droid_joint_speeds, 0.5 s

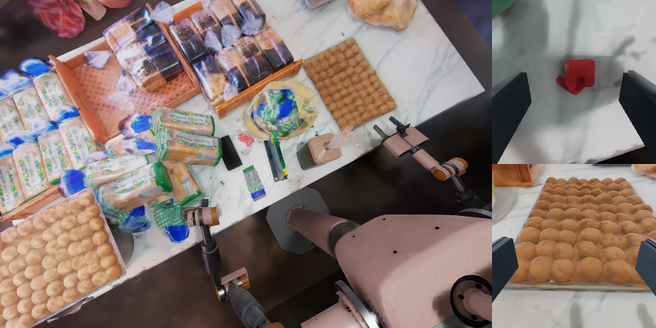R joints 60 -73 -80 -121 19 24 1, 362 -410 131, 92 1 -39, 1 -100 0, 78. L joints -94 -71 100 -115 -22 114 9, 382 478 37, 0 -2 -100, -46 -89 1, 58. Camera 372 288 1048, 12 -7 -99, -46 -89 0

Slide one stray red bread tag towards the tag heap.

[0.00, 0.00, 0.00, 0.00, 0.00, 0.00, 0.00, 0.01, 0.04, -0.04, -0.01, 0.03, 0.06, -0.07, 0.04, 0.40]
